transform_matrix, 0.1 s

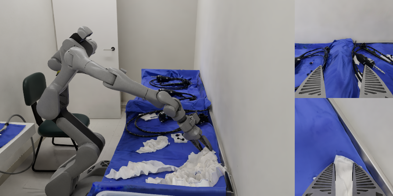R 779 -353 43, 58 14 -80, 72 -54 43, 52. L 342 260 182, 93 -1 -36, -1 -100 0, 119. Camera 577 -1711 835, -9 94 -34, 100 9 0
right matrix: 0.376 0.722 0.581 0.779 0.828 -0.543 0.139 -0.353 0.416 0.429 -0.802 0.043; gripper: 0.052
left matrix: 0.364 -0.013 0.931 0.342 -0.009 -1.000 -0.011 0.260 0.932 -0.005 -0.364 0.182; gripper: 0.119

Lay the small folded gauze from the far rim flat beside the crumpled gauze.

right matrix: 0.379 0.723 0.578 0.777 0.827 -0.545 0.139 -0.355 0.415 0.425 -0.804 0.042; gripper: 0.046
